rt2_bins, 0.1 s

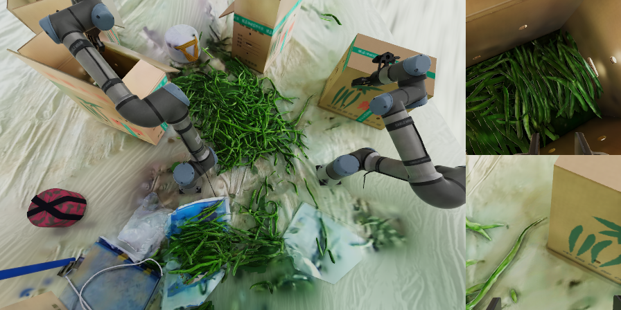R 382 -516 429, 49 -1 -87, -1 -100 1, 88. L 560 823 526, 3 35 -94, 78 58 24, 32. Camera -295 231 1208, 37 -5 -93, -6 -100 3

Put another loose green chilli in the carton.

0 128 128 128 128 128 128 0 128 128 128 128 128 128 162
